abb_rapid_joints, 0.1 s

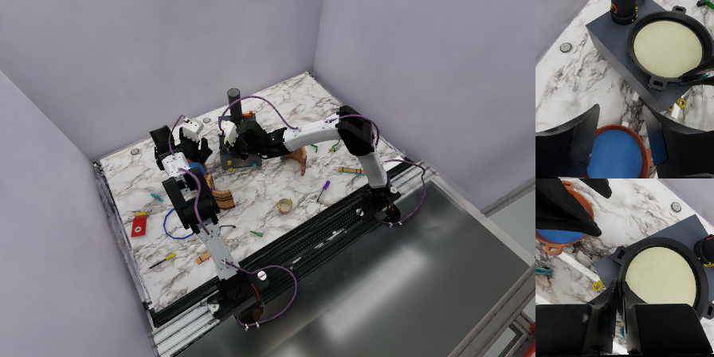R joints 46 120 88 3 15 -8, 440 81 114, 76 43 -48, 58 -78 23, 7. L joints -2 119 87 -9 54 36, 508 165 118, 41 -82 -39, -90 -44 -1, 63. Camera -183 311 940, 45 -29 -85, -54 -84 0
T_ROB_R: MoveAbsJ [45.6,120.2,88.0,2.9,14.9,-8.1], vmax, fine, tool0;
T_ROB_R: g_MoveTo 7.1;
T_ROB_L: MoveAbsJ [-2.3,118.7,87.0,-9.0,54.0,35.6], vmax, fine, tool0;
T_ROB_L: g_MoveTo 63.4;

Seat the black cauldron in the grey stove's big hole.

T_ROB_R: MoveAbsJ [45.4,120.4,87.5,3.6,14.8,-7.9], vmax, fine, tool0;
T_ROB_R: g_MoveTo 0.0;
T_ROB_L: g_MoveTo 64.1;
